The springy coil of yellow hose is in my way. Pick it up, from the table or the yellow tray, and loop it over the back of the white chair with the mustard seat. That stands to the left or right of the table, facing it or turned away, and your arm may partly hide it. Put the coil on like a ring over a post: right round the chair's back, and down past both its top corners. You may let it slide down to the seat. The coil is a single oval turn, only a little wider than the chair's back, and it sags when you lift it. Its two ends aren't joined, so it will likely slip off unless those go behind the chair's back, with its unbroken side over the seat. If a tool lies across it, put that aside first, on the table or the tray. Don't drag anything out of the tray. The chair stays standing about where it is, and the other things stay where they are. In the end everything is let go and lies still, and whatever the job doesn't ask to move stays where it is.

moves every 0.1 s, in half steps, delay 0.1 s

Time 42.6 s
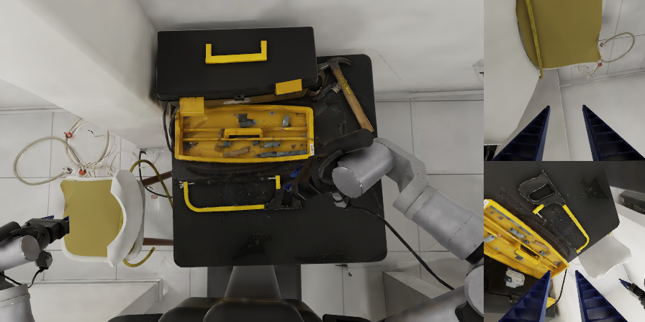C584 R525724256464593489448471420037e594633215 L343770228487597521401486504046e379690152

hold
hold
hold
hold
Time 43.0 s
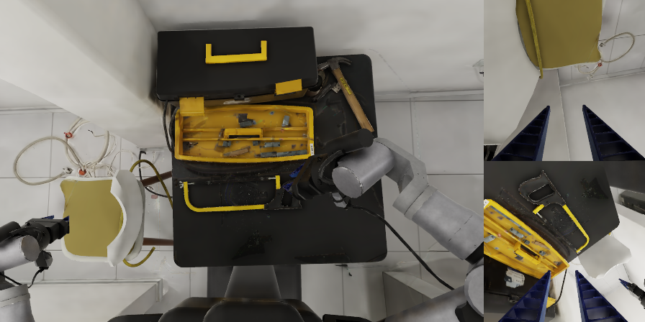C584 R525724256464593489448471420037e594633215 L343770228487597521401486504046e379690152

done
